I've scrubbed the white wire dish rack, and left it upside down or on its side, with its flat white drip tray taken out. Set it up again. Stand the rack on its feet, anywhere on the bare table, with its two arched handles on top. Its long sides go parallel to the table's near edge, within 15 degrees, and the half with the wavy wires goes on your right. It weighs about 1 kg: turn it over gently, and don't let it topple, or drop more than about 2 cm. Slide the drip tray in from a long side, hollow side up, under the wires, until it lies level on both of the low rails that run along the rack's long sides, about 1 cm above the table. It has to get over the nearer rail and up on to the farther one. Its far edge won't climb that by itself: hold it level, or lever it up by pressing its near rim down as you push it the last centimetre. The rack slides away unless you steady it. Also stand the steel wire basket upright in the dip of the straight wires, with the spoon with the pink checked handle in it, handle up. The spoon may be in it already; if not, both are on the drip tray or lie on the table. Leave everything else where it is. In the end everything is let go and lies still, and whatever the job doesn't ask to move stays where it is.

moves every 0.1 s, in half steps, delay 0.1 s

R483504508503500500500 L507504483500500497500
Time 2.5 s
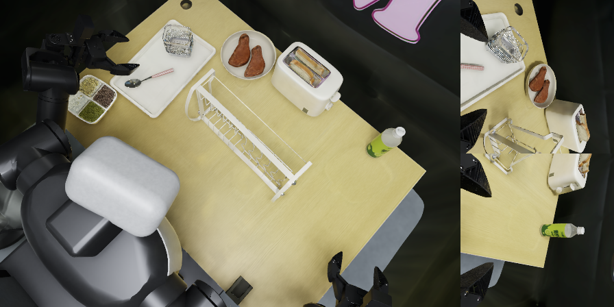C575 R588750244533558574592500460093e489742199 L428749401574558534540503408092e370740302

R467506514504502499500 L513510467502498493500
R435514526509504498489e412504498 L525520435501496486485
R413518535513504496489e380484441 L533526411502496482485e515502376
R389528541514504498482 L540530392503496479475e467468352
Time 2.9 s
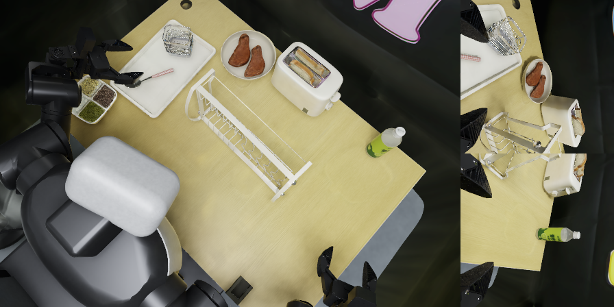C575 R582750248535555576591499458091e481743200 L431750395576554536541503409090e373741294

R378534537513504499487 L539536382500496479482
R369536540511504501482e372394373 L548542379498496480477
R369540540513504502487e394384394 L556544383500498482484e416406409
R371540551513502502481 L568540393497500481480e445430442
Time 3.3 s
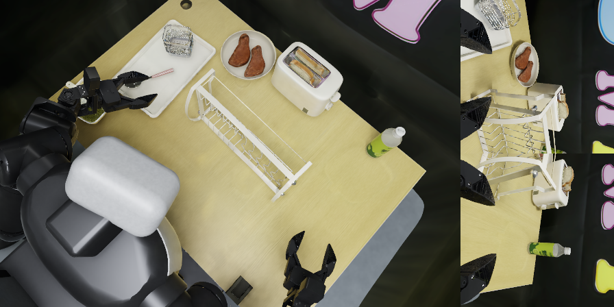C575 R561753257542543580589500454072e454730177 L440755375582539541545500411063e362730266

R379542560515504502487 L572538406495500483487
R396534570518504502482e464452478 L559524434496500487488
R407536570517504504487e484474488 L541516455498500491493e483486499
R435524556511502501488 L519506480e468486518
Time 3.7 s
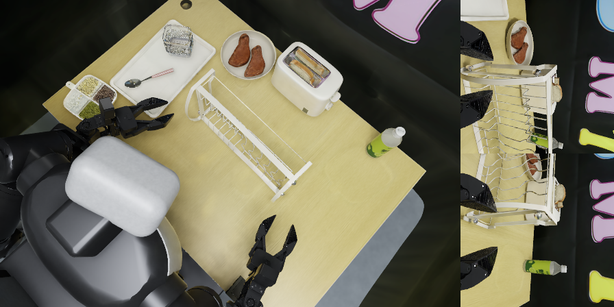C575 R537759271546530583587504450049e440714168 L454760357586528543546494411042e356721257

R454518539508500500493 L509508486
R481506517e510500491 L502504496
R493506507e516498485 Le487494509
R496502501 Le487494509
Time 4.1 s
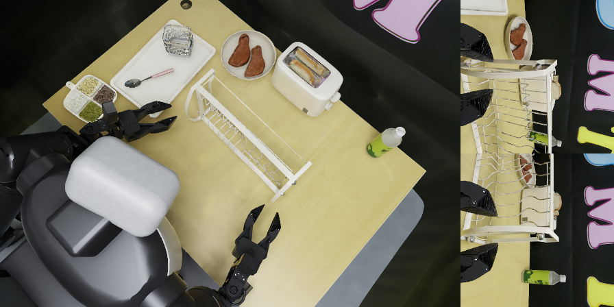C575 R530762277547526584586507450040e440713168 L456761356586527543546494411039e352719259

L500502494
hold
hold
hold
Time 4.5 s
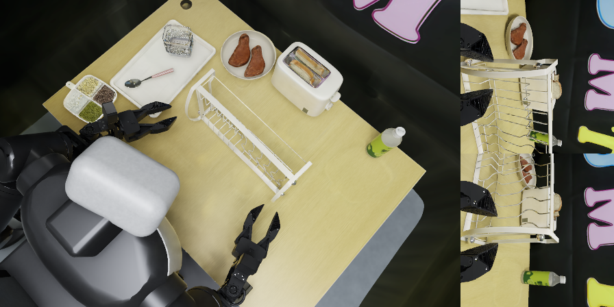C575 R530762278547526585587507450040e441713167 L456761355587527542545494411039e351719260

hold
Le478492520
Le458484540
L500504497e450478553
L500504497e452476557
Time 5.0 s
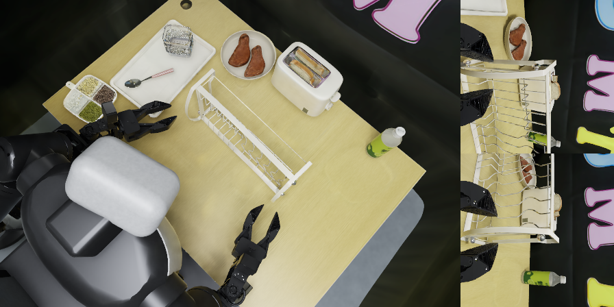C575 R530762278547526585587507450040e441713167 L456761355586527543546494411039e346717265

Le451474563
Le451470571
Le450466579
Le454464584
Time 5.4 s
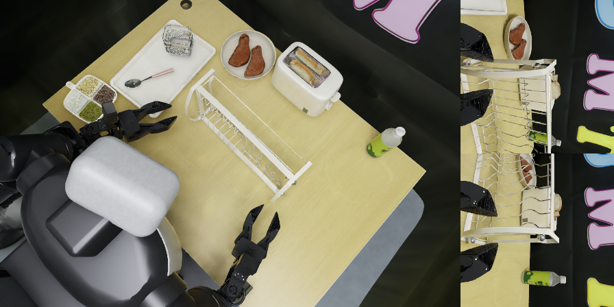C575 R530762278547526585587507450040e441713167 L456761355587527542545494411039e339713274

Le459464586
Le464464589
Le468462590
L499504501
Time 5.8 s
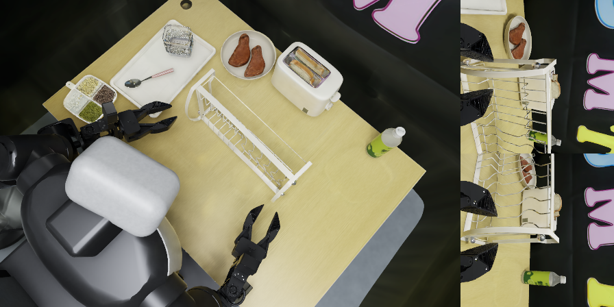C575 R530762278547526585587507450040e441713167 L456761355587526542545494411039e333708284

L499504501
L497500505
L497498503
hold
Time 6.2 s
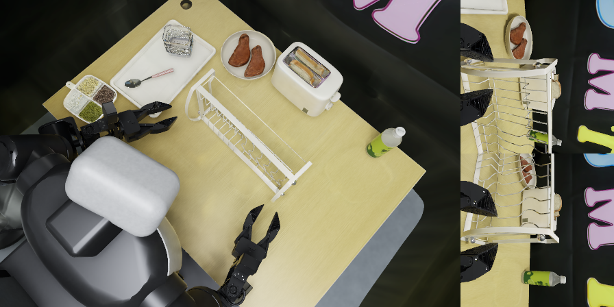C575 R530762278547526585587507450040e441713167 L456761355587527542545494411039e331706291

hold
hold
hold
hold
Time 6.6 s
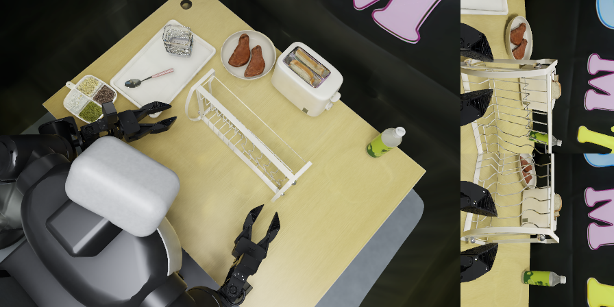C575 R530762278547526585587507450040e441713166 L456761355587527542545494411039e331705292

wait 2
R500498503e510500493
R500494508503498497500e534500475
R498490515504496496500e565500455
R496494517504496496500e591496445
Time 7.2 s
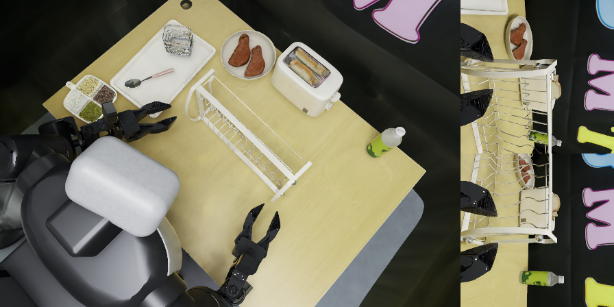C575 R530761278547524585587507450040e446713163 L456761355587527542545494411039e331705293

R495496512506496497500e609492445
R494508505e616486450
R497516497499498501500e610482461
R499516493496500501500e589482474
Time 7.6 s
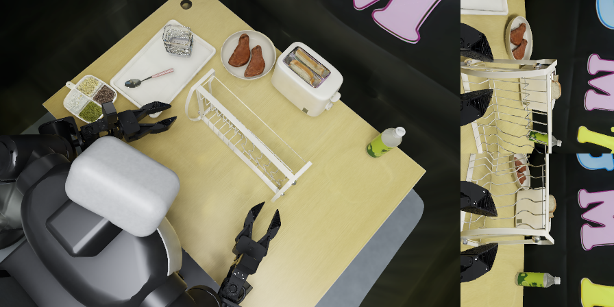C575 R530761279547521586587507451040e466711153 L456761355587527542545494411039e331705293

R499510496e556488487
R497504500e523496496
hold
hold
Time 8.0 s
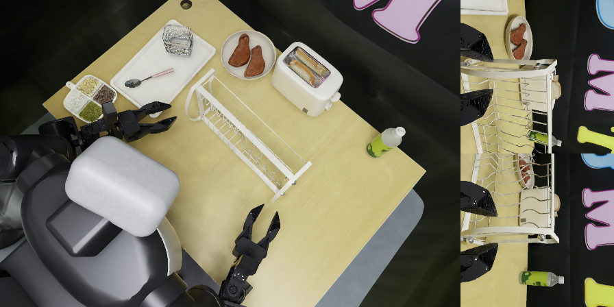C575 R530763278547523585587506451040e477709150 L456761355587527542545494411039e331705293

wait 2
R509502516 L515506508
R515506529 L527510516500500497500
R525508542500500500494 L544512525502500496494
R529512550501500501494 L552516528502498496494
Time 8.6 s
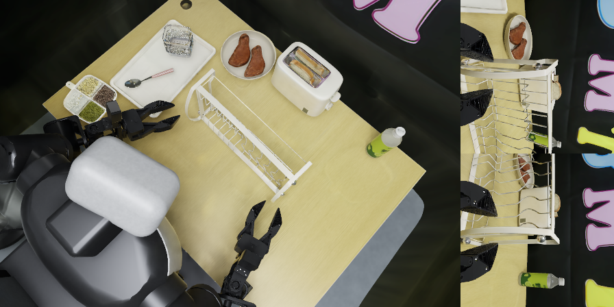C575 R531764281546523585587506451040e478711151 L458762357587527542545493411039e332708294

R527508545503500500493 L548512524503498495494
R519506536 L539510519
R509504519500500500466 L521506511501500499467
R504500507500500500468 L508498506501500499468
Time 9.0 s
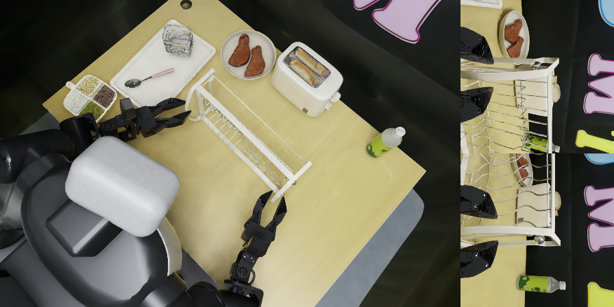C575 R537766289546523586587507451028e481719157 L467766361587524543546493411028e339717298

R500500503500500500478 L501498501500500500478
R500500500500502500489 L501500501500500500488
R500500500500502500489 L501498501500500500488
R500500500500500500489 L501498501500500500488
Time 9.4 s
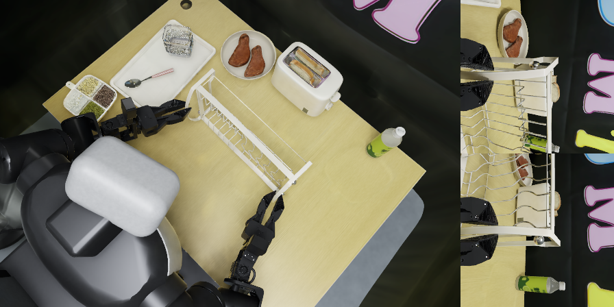C575 R537766290547523585587507451012e482719157 L468765362587524543546494411013e339717298

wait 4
R503486503494500508490 L504488502494500505490
R507472505486500515490 L507476505487500512490
R515454502481500520490 L514458501481500520490
R523440501478500523490 L520446498476500524490
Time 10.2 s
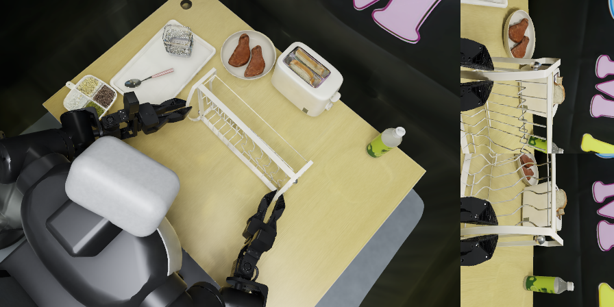C575 R537765290544535583586511450013e485718157 L468764362584534541547489413014e339716303

R538436501478498523490 L532440493477502526490
R548438500478498523490 L541442492479502527490
R562446500476498521490 L553452493479502524490
R569454505478498520490 L560460498478500523490
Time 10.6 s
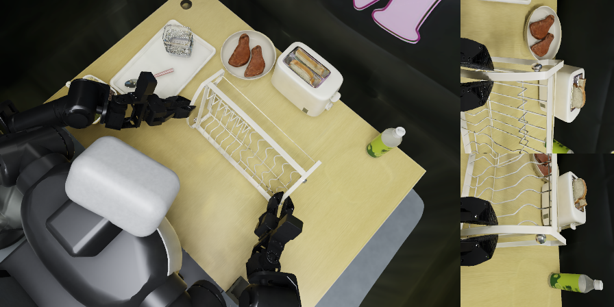C575 R541760288534558574583519448013e498717158 L472759359574558534552482416014e343717316

R577466514478498520490 L565474503476500521490
R578478518478498523490 L567484509476500521490
R575494524478500523490 L564500515476500524490
R572504527475502523490 L564508520475500526490
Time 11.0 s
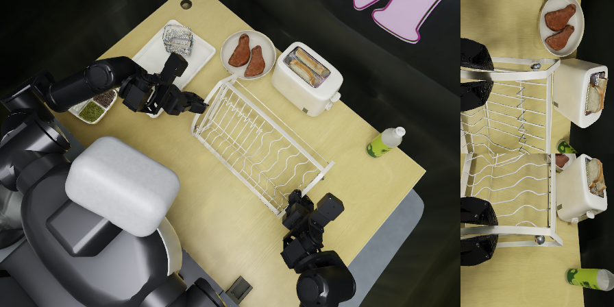C575 R554757288517578560580525445013e526711173 L483756359560578519557476421013e369721340

R559506527479500519490 L553512523479500522490
R550504525485500513490 L541514519484500515490
R527500518493502507490 L521508514491498508490
R514496512 L507504505e508488512
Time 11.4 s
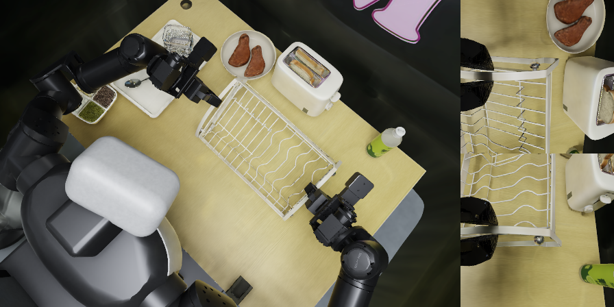C575 R563759292506587548577527442012e540705187 L492758362548587508560473425013e386718351

R507494505 Le495492507
R504494504
R504494504
R504494504
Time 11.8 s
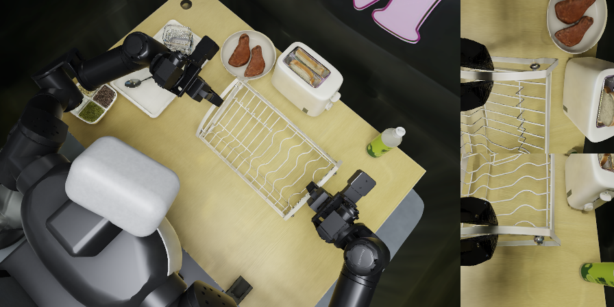C575 R564759293506588547576527441012e541705189 L493758363548588508561473425013e387717352

R504494504
R503496503
R503496503
R501496501
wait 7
R507508507493498507490 L508508509493502507490
R516516515485498513490 L515516516486502515490
R525522528487500512490 L525522528488498514490
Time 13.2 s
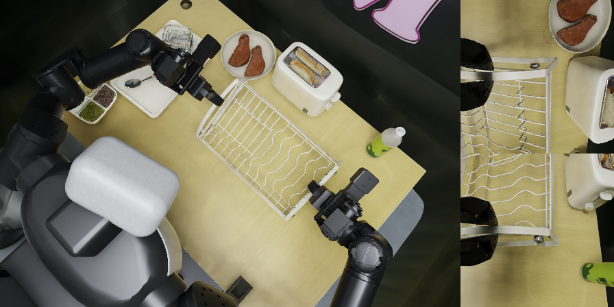C575 R565760294503589545576528441013e543705193 L494759363545589504561472426013e390715354

R532526533491504508490 L531526534491496508490e548474521
R536532537495506507490 L535532539494492505490e543478515
R536534540497508505490 L536536543497490505490
R538538539497510503490e509492549 L537540542498490504490
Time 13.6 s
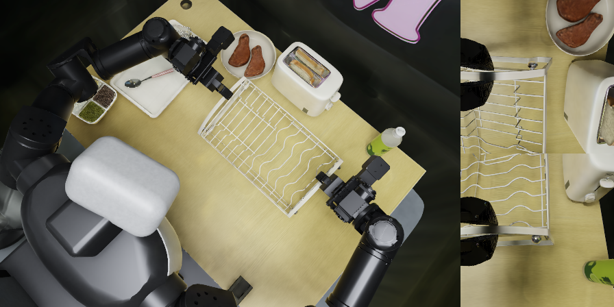C575 R571764300499591541572529437013e546705205 L499763369541591499564471429013e399712357

R536540537499508501490e508490544 L536542540499490501490
R534542534497508500490 L535542536499490501490
R532544533497510500490 L532544536500488503490
R524536524497508500490 L524534527500492503490
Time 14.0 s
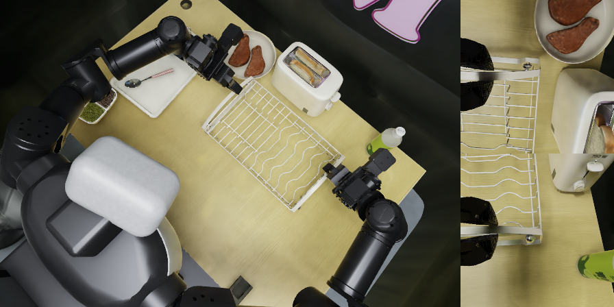C575 R579773308501592540567529432013e547704216 L508773378540592502570471435013e409711356

R516526515497506500490 L517524519499494501490
R511520512 L513516515
R509518510 L511514512501496501490
R505510506 L507506507
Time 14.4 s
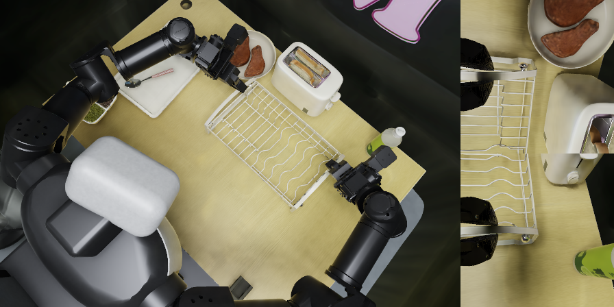C575 R583777312502592540564529429013e546704221 L511778382539592503572471437013e414710356

R500508500 L503504503
R497508497 L500504500
R496508496 L500504500
R496508496 L500504500
R496508496 L500504500
R496508496 L500504500
R497508497 L500504500
R497506497 L499504499
R496506496 L499504499
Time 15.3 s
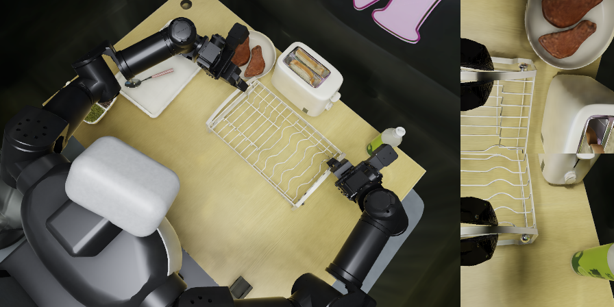C575 R584777313503592540564529429012e546704222 L512778382538592503573472438013e415710356

R496506496 L499504499
R496506496 L499504499
R496506496 L499504499
R497504497499502501514 L499504499500500500514
R499504499 L500502500
R500500500499500501514 L500500500500500500513
R508486506501500499507 L504492502499500499507
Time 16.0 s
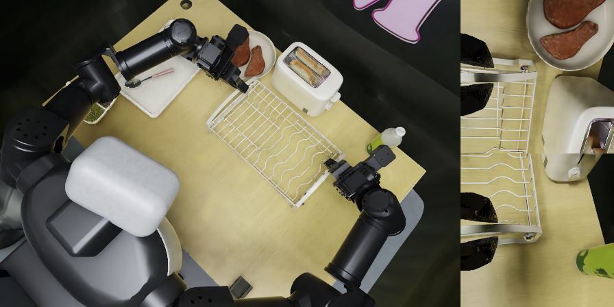C575 R582780312502593538564528428023e546704223 L511779382538593504573472438023e415710356

R510466502501500499506 L496474501499500499505
R506452492 L487456501
R505434488506496497506 L471446510503502500505
R500432482509488495500 L460448515504504502500
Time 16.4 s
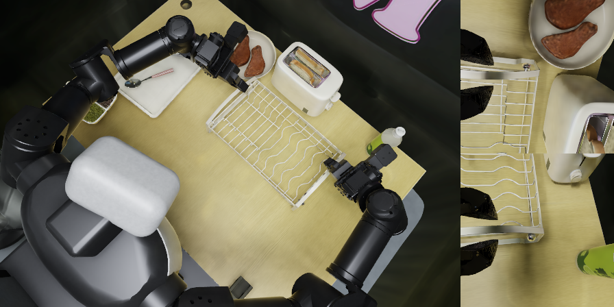C575 R582775310501593537565528429030e547703221 L509774381537593502573472438030e413709356

R483452481510472493500 L436468531504510504500
R470468484513460491500e513472451 L417486545507516507500
R460476485513452488500e514468444 L393496561508520512500
R457478482512446484500 L385498563509524513500
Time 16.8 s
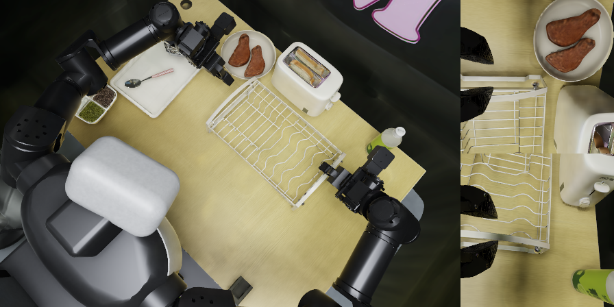C575 R576768307495590544580530448033e549700213 L495770387533594502567477430032e406706360

R450478483515442484500 L377508567511522515500
R450478483516442485500 L379514563509522513500
R446488479514442485500 L385524558508520512500e440458517
R446494482514442485500 L390530554507520510500e430452515
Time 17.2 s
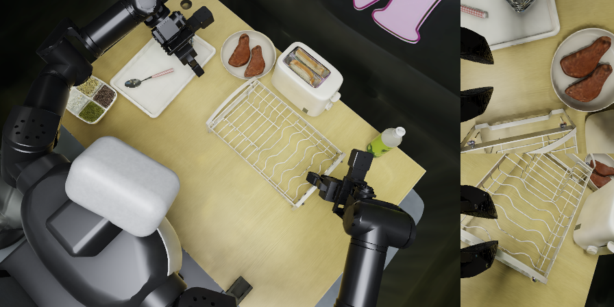C575 R565766303484586549596524488033e550694202 L471774398524597502556488418032e397699363

R444506483512442486500 L381548553509522513500
R444516483512444486500 L384556548508520515500
R443526484513444488500 L393556540506518513506
R441534483513442488500 L402552537505516512506
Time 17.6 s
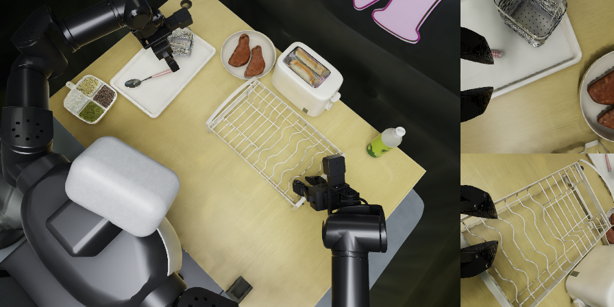C575 R553769300472583547594514532033e549691194 L449784409517598504544496410033e385693365

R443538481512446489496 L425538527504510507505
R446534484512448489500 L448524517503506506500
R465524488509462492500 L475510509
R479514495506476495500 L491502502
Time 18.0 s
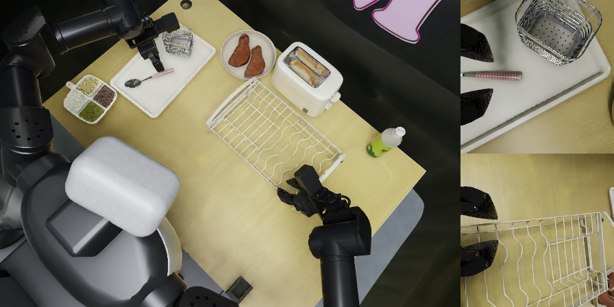C575 R541776297460582541575503566030e548693192 L436791414512599505538500407038e379691364

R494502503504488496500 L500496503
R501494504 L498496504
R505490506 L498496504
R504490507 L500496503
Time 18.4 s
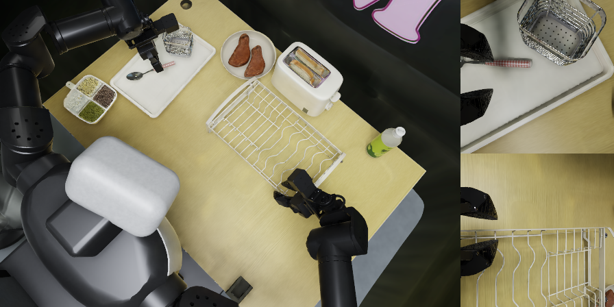C575 R539779296459582539569501572030e548694192 L435791414512599505537500407038e379691364

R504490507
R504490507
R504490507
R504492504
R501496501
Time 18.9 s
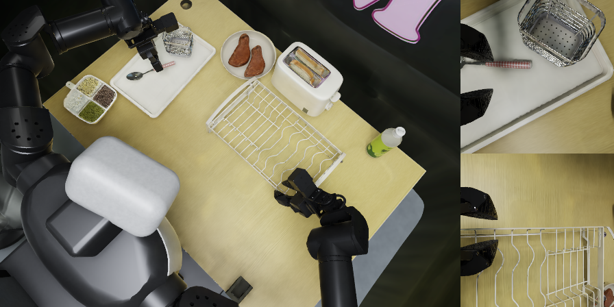C575 R539778296459582539569500572030e548694192 L435791414512599506537501407038e379691364

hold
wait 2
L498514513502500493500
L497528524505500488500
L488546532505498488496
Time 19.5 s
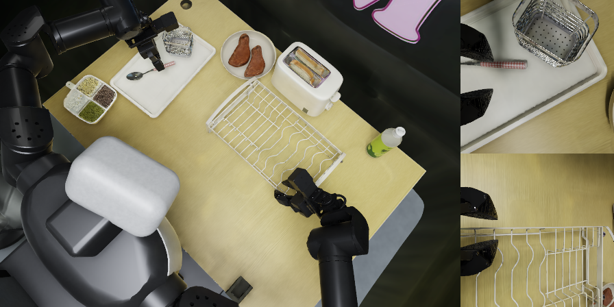C575 R539778296459582540569500572030e548694192 L437792416516598507537500407038e378691364

L491554532505498488500
L496554520502498493494
L501554501
L509540498
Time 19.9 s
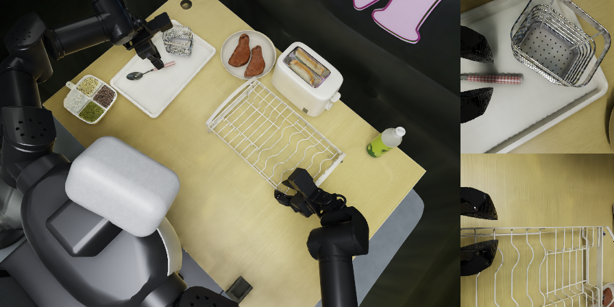C575 R539778296459582540569500572030e548694192 L436801422524597510538500408034e377695362

L504530496
L503516497500500500468
L500510494500500500468
L500506497500502500478
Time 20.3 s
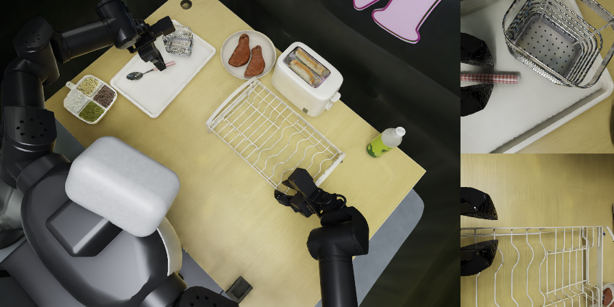C575 R539778296459582540569500572030e548694192 L437805422524597510539500408018e380697362

L502504496500502500488
L499504496500500500488
L499504496499500501488
L499504496
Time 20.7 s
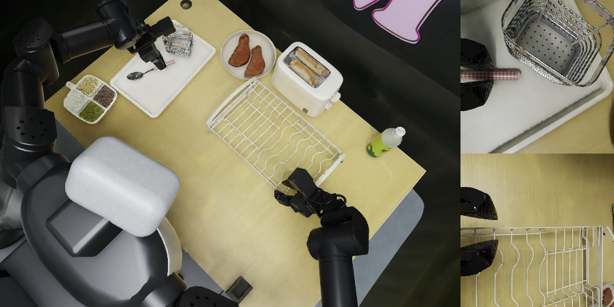C575 R539778296459582540569500572030e548694192 L437805422524596511538501408013e380697362

L499504499
L499504499
L499504499
L499504499
L499504499
L499502499
L499502499
L499504499
L499502499
L499502499
L499502499
L499502499
L497484497501500499490
L497464497
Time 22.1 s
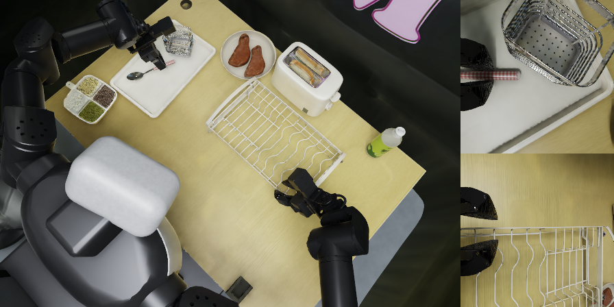C575 R539778296459582540569500572030e548694192 L437805422524597510538500408013e379697362

L497428503505500493490
L504402510508498488490
L510382518514498474490
L519372521519496461490
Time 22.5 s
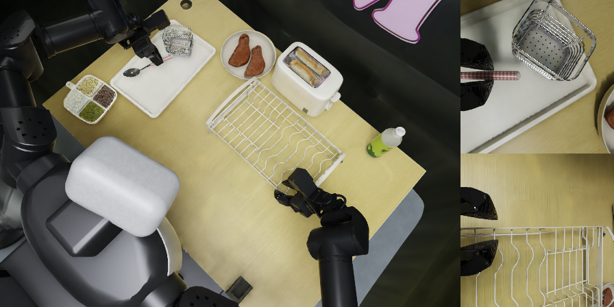C575 R539778296459582540569500572030e548694192 L437792421530594513539500408013e370690361

L518370529524496452490
L522372531527496449490
L533386537527494449490
L549400545525494448490
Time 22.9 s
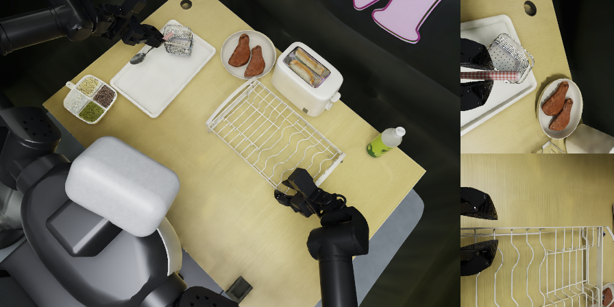C575 R539778296459582540569500572030e548694192 L445765427561574529542502409013e354678355

L566428556521496452490
L576446569522496456490
L586458568519496459490
L582470564516496464490
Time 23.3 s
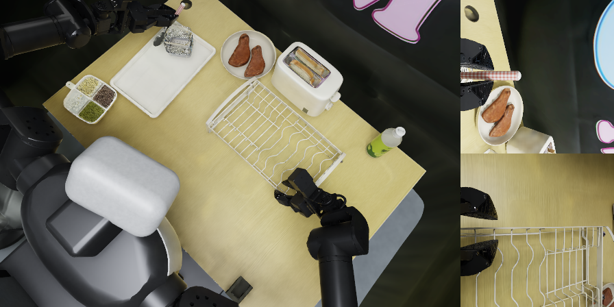C575 R539778296459582540569500572030e548694192 L459749440581542542545502411013e356682355

L561476550511498474490e551576508
L543476536508498482490e538558501
L516482523503496489490
L505488509
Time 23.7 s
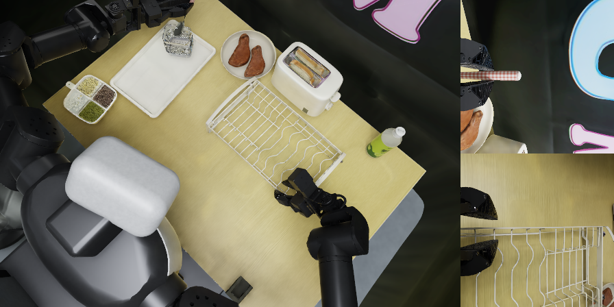C575 R539778296459582540569500572030e548694192 L470746448586526545546500411013e365695357

L501492504
L501490504
L501490504
L500492503
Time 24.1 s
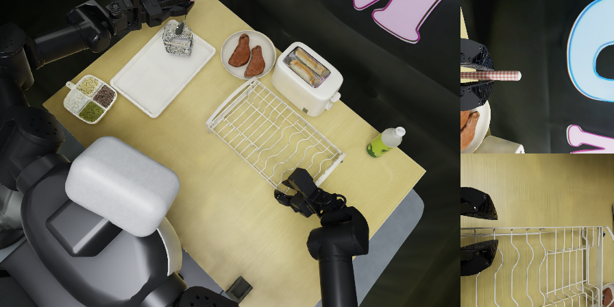C575 R539778296459582540569500572030e548694192 L470746448586525545547500412013e365696357

L501494501
L501496501
hold
hold
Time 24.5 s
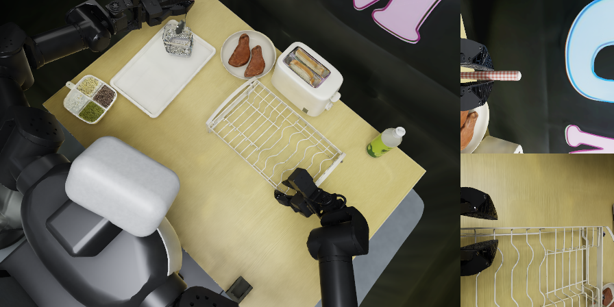C575 R539778296459582540569500572030e548694192 L471745448586525545547500412013e365696357

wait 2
L497518500
L492538500
L486572496
L483592493
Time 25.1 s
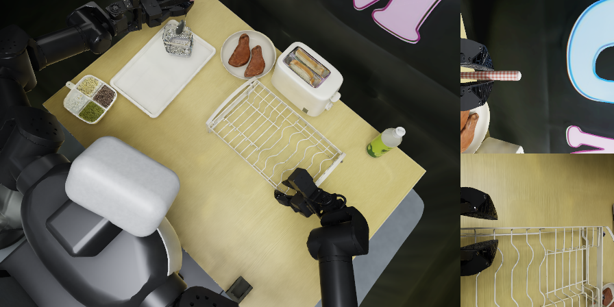C575 R539778296459582540569500572030e548694192 L470749449586523546547500412013e367698357

L485596492
L488588495
L492574497
L493564495
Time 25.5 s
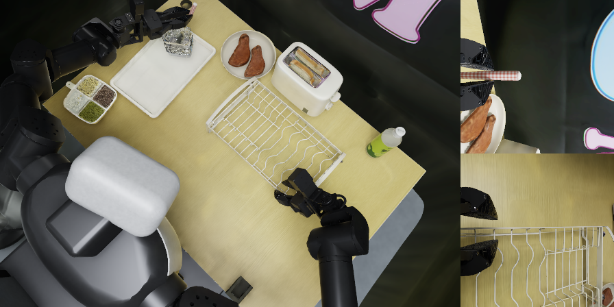C575 R539778296459582540569500572030e548694192 L467765448586524545547500412013e373707355

L496546496
L499532499
L501516499
L500512497
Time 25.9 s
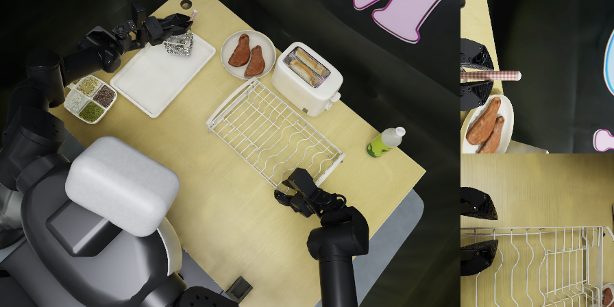C575 R539778296459582540569500572030e548694192 L467772448586524546547500412013e379713353

L499510496
L499510496
L499510496
L499510496
L499508496
L497508497
L499504499
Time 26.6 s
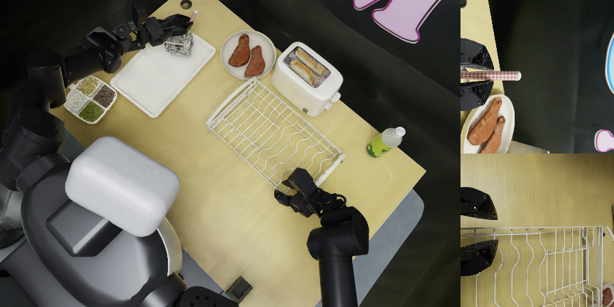C575 R539778296459582540569500572030e548694192 L467773448586524546547500412013e379713353

hold
hold
hold
L500500500500500500516
L500500500500500500516
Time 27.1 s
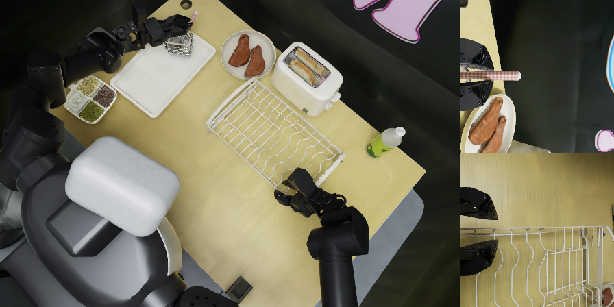C575 R539778296459582540569500572030e548694192 L467773448586524545547500412014e379713353

L500498500500500500513
L501496501501500499505
L501496501
hold
